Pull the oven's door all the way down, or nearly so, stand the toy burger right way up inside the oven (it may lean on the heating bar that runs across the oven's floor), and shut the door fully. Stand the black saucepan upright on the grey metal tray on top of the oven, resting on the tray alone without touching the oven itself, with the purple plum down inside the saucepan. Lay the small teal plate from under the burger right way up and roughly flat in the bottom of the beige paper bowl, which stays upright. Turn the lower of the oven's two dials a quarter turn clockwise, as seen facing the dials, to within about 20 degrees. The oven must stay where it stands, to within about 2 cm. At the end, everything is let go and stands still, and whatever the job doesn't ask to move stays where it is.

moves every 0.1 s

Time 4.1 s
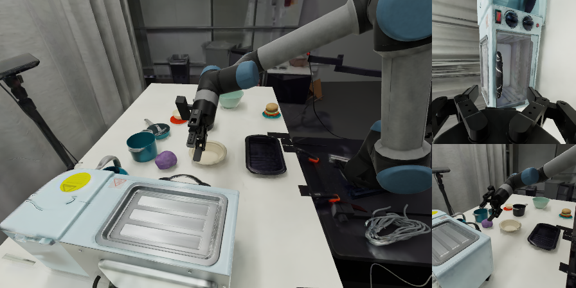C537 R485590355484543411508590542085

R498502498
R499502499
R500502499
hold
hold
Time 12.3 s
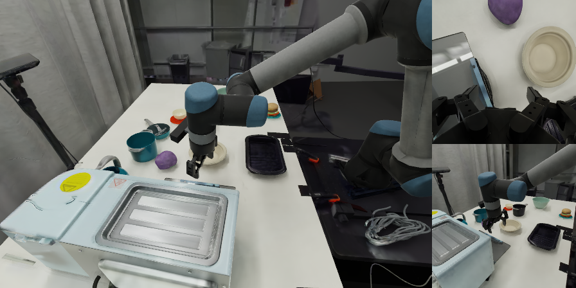C537 R490620376497597524551480584085

R505481507514521506500
R504486505509515504500
R502489503506509503500
R501492502503505502500
R500494501501503501500
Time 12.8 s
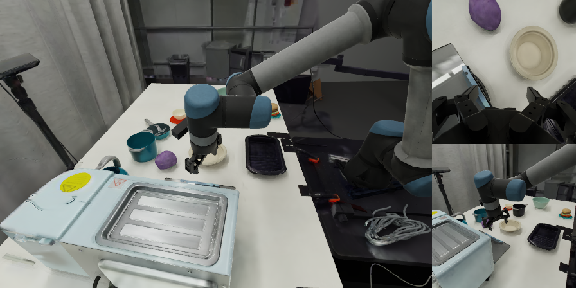C537 R491617377498594534563475573085

R500495501
R500496501
R500496501
R500497500
hold
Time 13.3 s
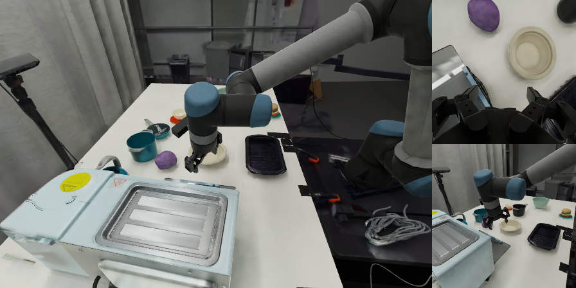C537 R491616377498594534564475573085

hold
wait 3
R501503512502503501500
R504506542506511502500
R512511587512524504500
R527516636519538507500
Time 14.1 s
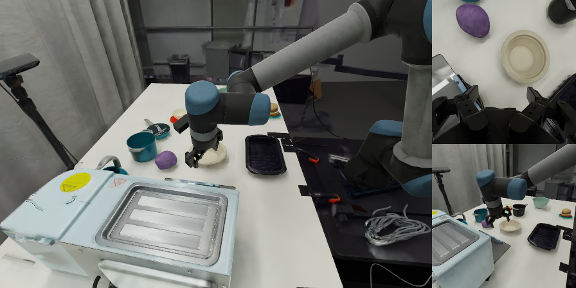C537 R492616386499593538571474566085

R526515621517534506500
R546516652522544508500
R539513615517533506500
R563513644523543508500
R553510610518533506500
